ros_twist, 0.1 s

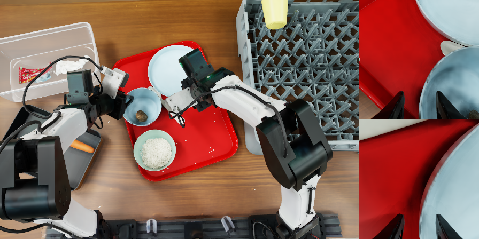R 394 -19 32, 30 17 -94, 81 48 35, 30. L 386 183 46, 48 -47 -74, -52 -83 19, 30. Camera 40 23 891, 30 0 -95, -3 -100 -1

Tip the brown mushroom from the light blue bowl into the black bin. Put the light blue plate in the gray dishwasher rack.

right_twist: {linear: {x: 0.002, y: 0.000, z: -0.003}, angular: {x: 0.00, y: 0.00, z: 0.00}}
right_gripper: {position: 0.030}
left_twist: {linear: {x: -0.004, y: -0.002, z: 0.000}, angular: {x: 0.00, y: 0.00, z: 0.00}}
left_gripper: {position: 0.030}
